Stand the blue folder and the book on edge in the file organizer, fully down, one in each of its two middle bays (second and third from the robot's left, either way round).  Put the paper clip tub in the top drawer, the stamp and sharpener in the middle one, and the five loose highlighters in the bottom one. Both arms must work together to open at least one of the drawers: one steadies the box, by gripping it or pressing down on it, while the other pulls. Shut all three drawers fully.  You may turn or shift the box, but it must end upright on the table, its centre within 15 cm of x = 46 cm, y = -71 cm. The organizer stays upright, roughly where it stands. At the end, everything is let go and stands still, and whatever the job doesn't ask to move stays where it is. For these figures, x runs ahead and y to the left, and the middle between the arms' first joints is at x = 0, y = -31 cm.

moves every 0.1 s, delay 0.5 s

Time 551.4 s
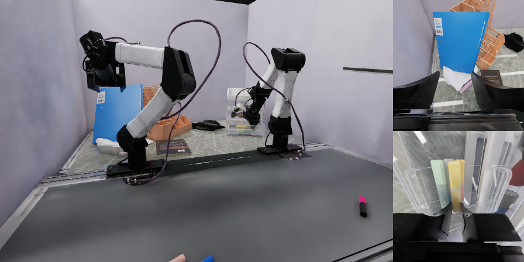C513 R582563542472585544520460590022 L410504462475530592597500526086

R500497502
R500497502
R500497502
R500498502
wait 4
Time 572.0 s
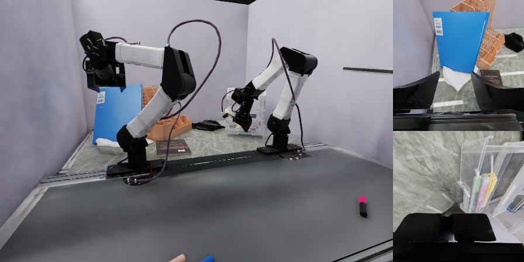C513 R568564521489588546520456588000 L410504462475530592597500526086

R513479549523504489500
R511478541519504491500
R510477536516504492500
R510477533514504493500
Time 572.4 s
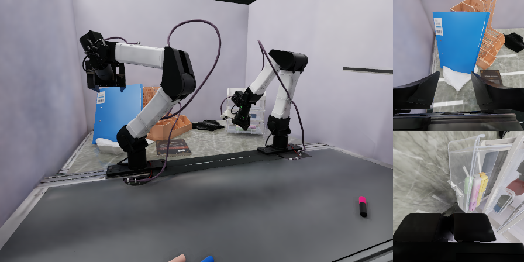C513 R571566536496579561518440578000 L410504462475530592597500526086

R508479528512504493500
R507479524511504494500
R506480521510504494500
R505481520509504495500
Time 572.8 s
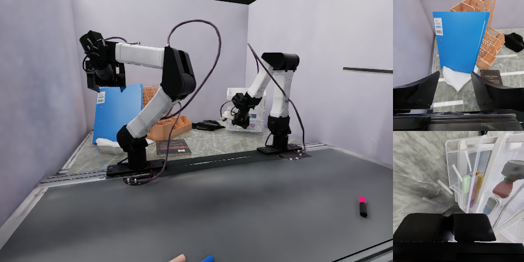C513 R573565546500570572516429569000 L410504462475530592597500526086

R505481519509504495500
R505482519508504495500
R505483517508504496500
R505487511506503497500
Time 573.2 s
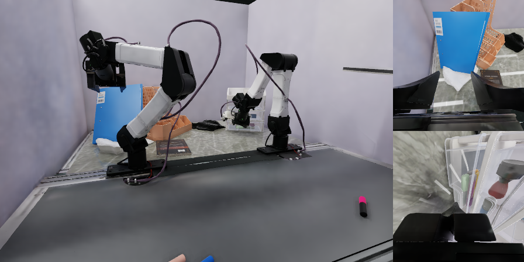C513 R574564549501567574514427566000 L410504462475530592597500526086

R505496503502502497500
R504498501
R503499501
hold
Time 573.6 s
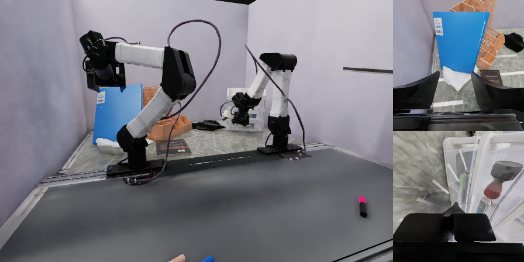C513 R574562552503564577514424563000 L410504462475530592597500526086

hold
hold
hold
R497497485503501500500
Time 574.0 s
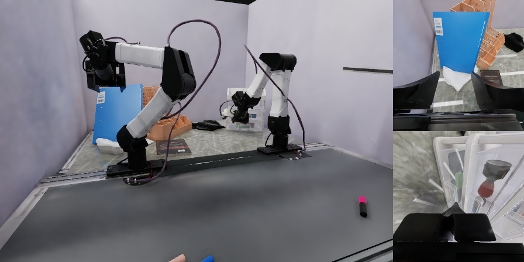C513 R575560554506561579513421560000 L410504462475530592597500526086

R493493470505501499500
R480489459504500504514
R467489451499498510506
R451490454491497521508
R441498455482495527500
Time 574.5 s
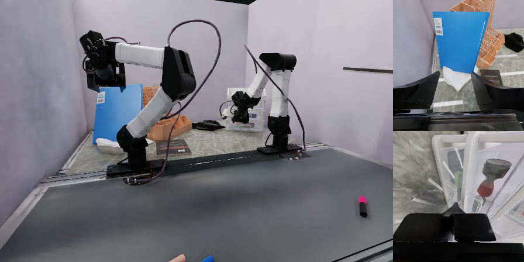C513 R575560554507561579512421560000 L410504462475530592597500526086

R432500458476494531507
R425501457473491535506
R423503453470490536509
R422504450469488536505
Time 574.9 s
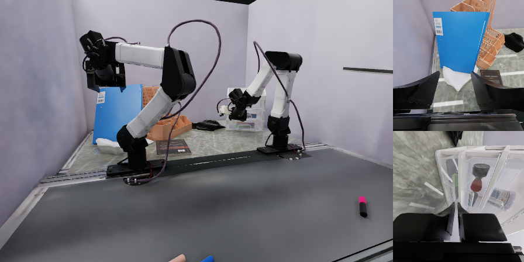C513 R567552547503554584515416553007 L410504462475530592597500526086

R420502450469488536508
R418502450469487536506
R417503450468486535509
R416502450468485535506
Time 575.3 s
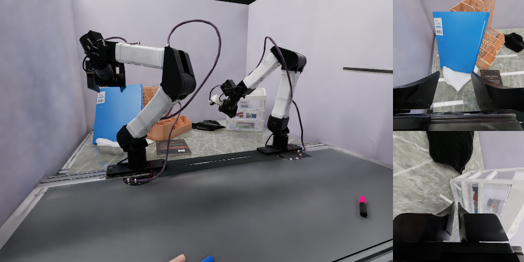C513 R547545541481559578533429562012 L410504462475530592597500526086

R413495451470485537508
R411488452471485539505
R410483452472485539508
R410480453473484540506
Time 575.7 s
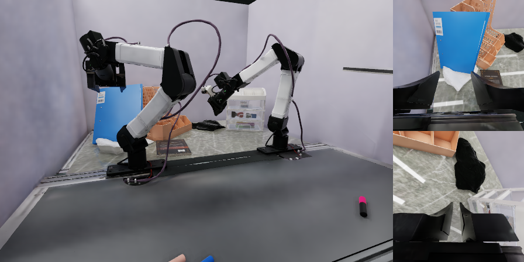C513 R524541534453560564547456576021 L410504462475530592597500526086

R410476453474484540509
R412474453474484541506
R413470453475483541509
R414467453476483541506
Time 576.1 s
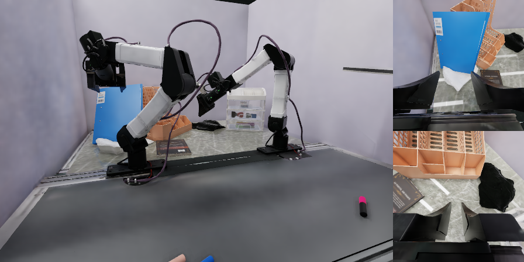C513 R501540526429553546548489587030 L410504462475530592597500526086

R418466455478483539508
R422466455479484537505
R433473462484486527500
R441481468488488518500
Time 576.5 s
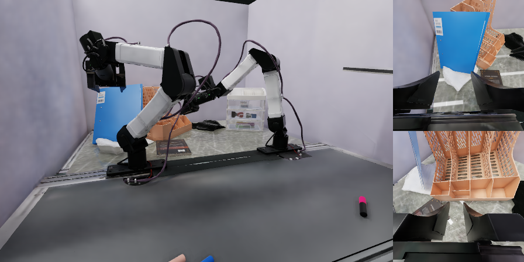C513 R476536519410531531539521590040 L410504462475530592597500526086

R464488475491490509500
R482495479493492504500
R496504481494493499500
R498508481495494498500
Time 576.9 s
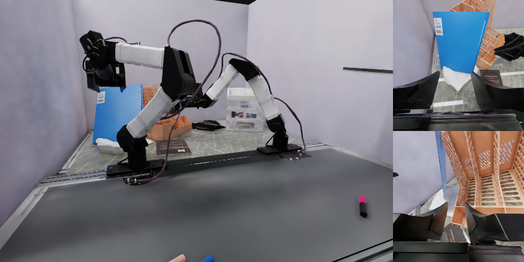C513 R450531512402501520519546587048 L410504462475530592597500526086

R498509482496494497500
R498509482496494497500
R499510483497494497500
R499509486497495497500
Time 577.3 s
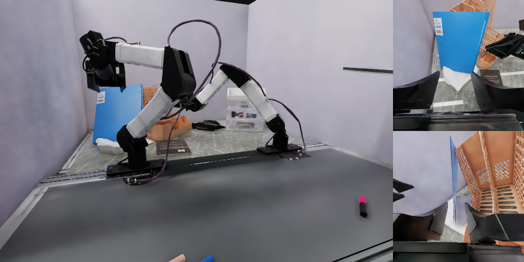C513 R438525509402488516508552585048 L410504462475530592597500526086

R500509490498496497500
R501510495499498497500
R502509498499499497500
R502508500
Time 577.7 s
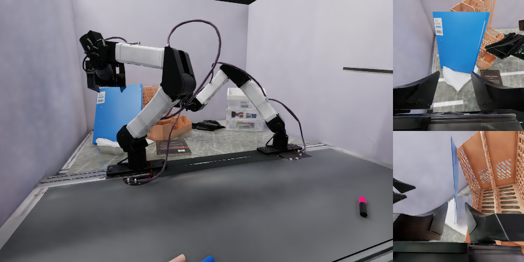C513 R438525508402488515506554584048 L410504462475530592597500526086

R502507500
R501503501
hold
R500498501
